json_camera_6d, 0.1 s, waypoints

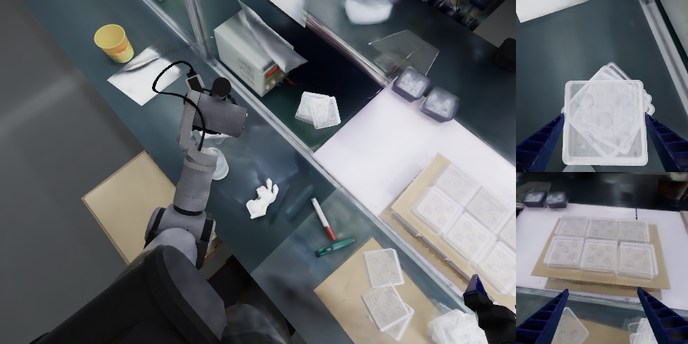R 506 255 472, 51 -44 74, 78 60 -19, 91. L -154 -178 725, -24 -26 94, 90 -42 12, 101. Camera 751, 0 -28 -96
{"right": {"position": [0.506, 0.255, 0.472], "rotation": [0.360, -0.671, -0.648, 0.779, 0.598, -0.186], "gripper": 0.091}, "left": {"position": [-0.154, -0.178, 0.725], "rotation": [-0.362, -0.871, -0.333, 0.900, -0.420, 0.119], "gripper": 0.101}}

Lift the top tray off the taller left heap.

{"right": {"position": [0.506, 0.255, 0.472], "rotation": [0.362, -0.671, -0.648, 0.779, 0.599, -0.185], "gripper": 0.049}, "left": {"position": [-0.149, -0.188, 0.690], "rotation": [-0.353, -0.870, -0.344, 0.903, -0.413, 0.117], "gripper": 0.092}}
